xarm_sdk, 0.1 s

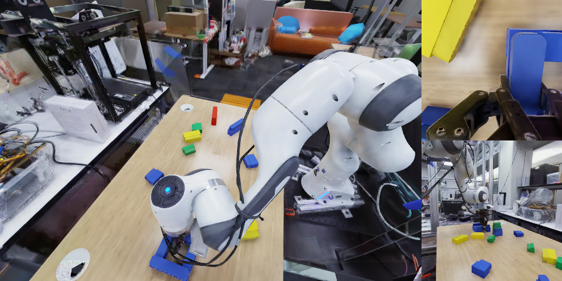R 551 335 35, -2 -1 -100, 13 99 -1, 32. Camera 452 489 696, 10 -69 -72, -98 -18 4
arm.set_servo_cartesian([551.0, 334.8, 35.4, -179.4, -0.8, 172.3])
arm.set_gripper_position(311)

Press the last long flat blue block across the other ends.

arm.set_servo_cartesian([557.3, 338.7, 27.7, -179.6, -0.2, 172.4])
arm.set_gripper_position(559)
